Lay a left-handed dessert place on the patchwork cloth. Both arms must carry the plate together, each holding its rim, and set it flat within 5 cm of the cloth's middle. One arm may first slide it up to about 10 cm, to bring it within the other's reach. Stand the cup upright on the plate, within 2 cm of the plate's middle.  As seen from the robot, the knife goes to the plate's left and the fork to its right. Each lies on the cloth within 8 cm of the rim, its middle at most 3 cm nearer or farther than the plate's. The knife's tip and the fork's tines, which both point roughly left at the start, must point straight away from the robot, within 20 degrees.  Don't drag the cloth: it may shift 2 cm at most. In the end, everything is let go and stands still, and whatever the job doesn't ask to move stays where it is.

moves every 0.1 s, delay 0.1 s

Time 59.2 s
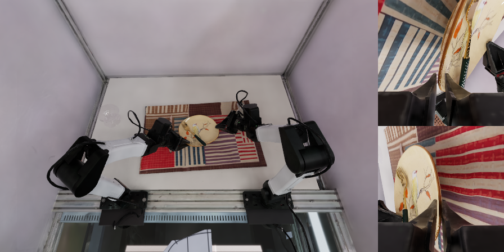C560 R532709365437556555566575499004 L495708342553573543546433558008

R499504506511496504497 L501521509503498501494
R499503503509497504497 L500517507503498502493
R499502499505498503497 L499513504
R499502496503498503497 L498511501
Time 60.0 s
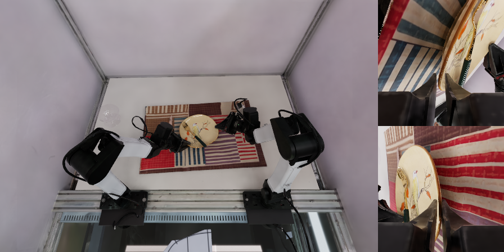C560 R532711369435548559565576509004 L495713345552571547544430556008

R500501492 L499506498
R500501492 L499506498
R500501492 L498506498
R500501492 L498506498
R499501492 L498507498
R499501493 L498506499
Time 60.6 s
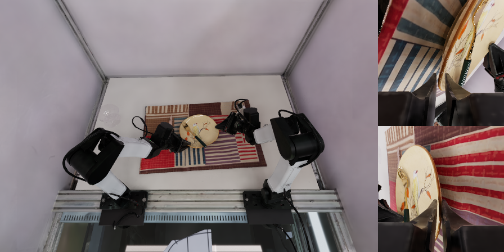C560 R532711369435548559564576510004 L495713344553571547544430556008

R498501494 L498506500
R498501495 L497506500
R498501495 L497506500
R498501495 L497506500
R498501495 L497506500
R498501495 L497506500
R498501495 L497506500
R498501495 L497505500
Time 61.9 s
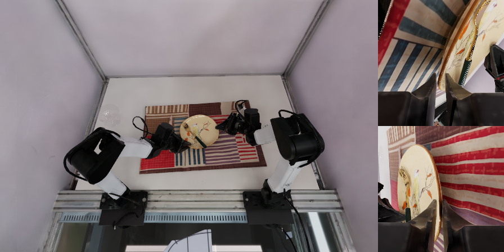C560 R532710368433546558562578510014 L495715343552572545546432557016

R504495500501503499500 L498483504505499496500
R513486503504506499500 L494471499509498493500
R521475506507509499500 L490461494511498491500
R524463508511511497500 L484449495514496489500
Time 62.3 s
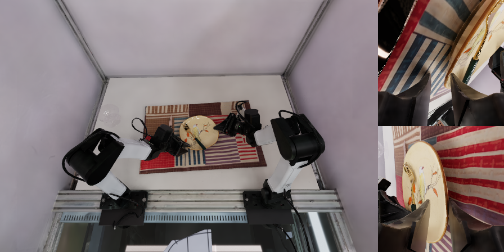C560 R531708365430544557559580511024 L492714339552573545546432557024

R524456510513511495500 L481442500516495488500
R511459503511505486500 L469442509514492491500
R500470494507501478500 L456447516512488496500
R482485485503494463500 L438458525506484504523
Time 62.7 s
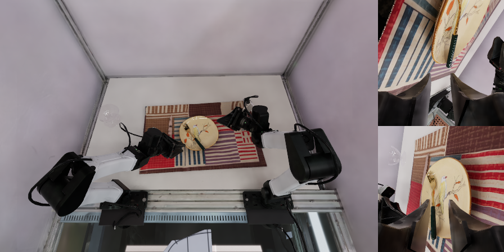C560 R533691366431533564558578522024 L486701337556563554538422550024

R465490479502487451500 L426469527501483511523
R459500473500483441522 L418476531496482516516
R465512469499483434522 L416474534496482518500
R482530471496487434516 L415473533496483519500
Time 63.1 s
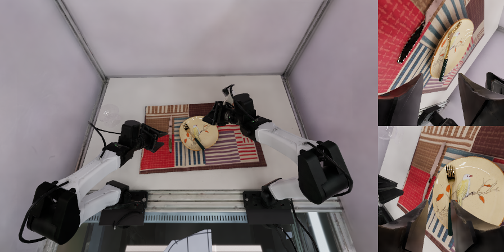C560 R509676358430549552571551548044 L460693347534569564534428561046

R497546475494491435500 L414475531495484520500
R518556483493496444500 L412477531494483521500
R530551489494499454500 L409476532495482522500
R536535496498502466500 L407474533496481523500
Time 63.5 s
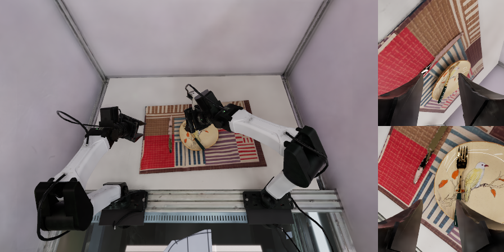C560 R499684351447575540578524557045 L439689355514578561533438572046

R532521501501503475500 L404473534496481524500
R526510503503502481500 L405474534496480524500
R522505505504502484500 L405475533496480524500
R520504505504502485500 L416483527495482522500
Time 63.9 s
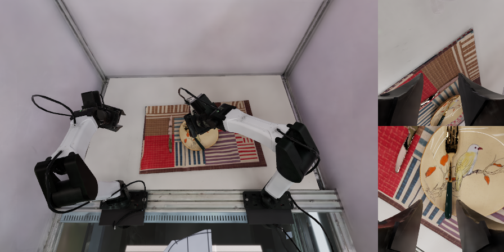C560 R503690350458583537581515557045 L410686366486584552529453583046

R520505505503502486500 L425490522494483519500
R519505504503502486500 L443497515494487514500
R519505504503502486500 L456500510495489510500
R519505505503502486500 L468496506498492508500
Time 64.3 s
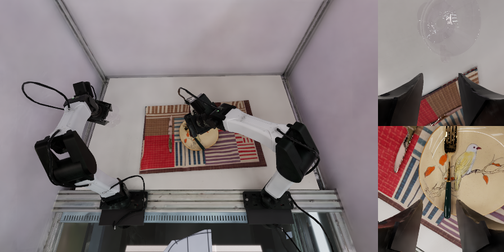C560 R503690350459583537581515557045 L397689370473587542525465590046

R519504505503502487500 L476491505501493507500
R519504505504502487500 L479484506504495506500
R519504504504502487500 L480481507505495506500
R519504505504502487500 L481481508506495506500
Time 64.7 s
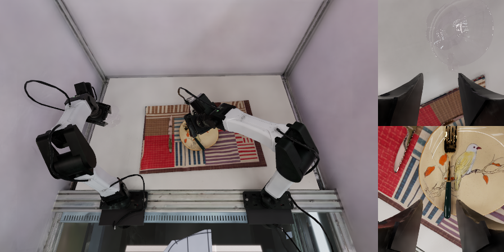C560 R503690350459583537581515557045 L394692370471588536523470592046

R519504505504502487500 L481481508506495506500
R519504505504502487500 L480480508506495506500
R519504505504502487500 L481480508506495506500
R519504505504502487500 L481481508506495506500
R518504504503502488500 L481481508506495506500
R515504504503502490500 L481481508506495506500
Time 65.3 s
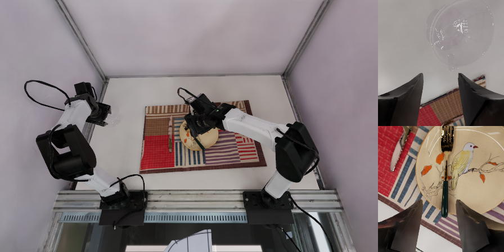C560 R504690350462584538581511557045 L394693370471588536523470592046

R512504503502502492500 L481480508506495506500
R510503503502502493500 L481481508506495506500
R508503503501502494500 L483481508506496505500
R508502503501502495500 L485483507505496504500
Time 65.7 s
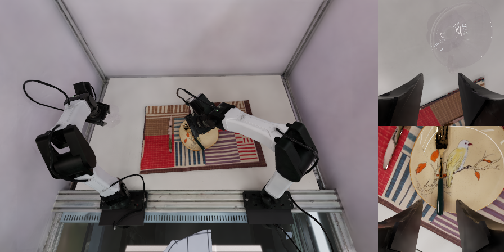C560 R506691350465585538581508558045 L393692370469588536523470593046

R507502503502502496500 L486483508505497504500
R508502503502502496500 L486484508505497504500
R508502503502503496500 L487485506505497504500
R508502503502503496500 L488486505504497504500
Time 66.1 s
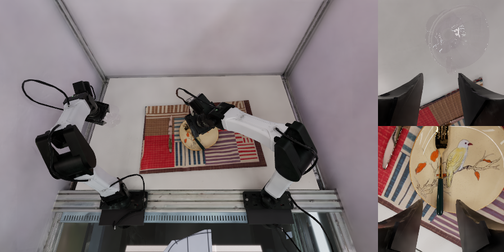C560 R506691350465586538581507558045 L393691370469587537523469592046

R508502503502503496500 L488487505504497504500
R507502502502503496500 L488487505504497504500
R507502502501503496500 L488487505504497503500
R507502502501502497500 L488487505504497503500
R506502501501502497500 L488487506505497503500
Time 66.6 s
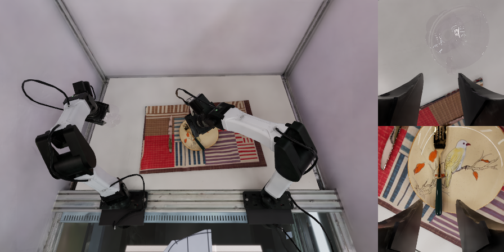C560 R506691351466586539582506557045 L393691370468587537523469592046

R506501502501502497500 L488487506504497503500
R506501502501502497500 L488487506504497503500
R506502501501502497500 L488487506504497503500
R504508501499502497500 L485492505503497503500
R503514500498501496500 L482498505501496502500
R501530498494501493500 L478512504497496500500
R498544497491501491500 L476525504493496499500
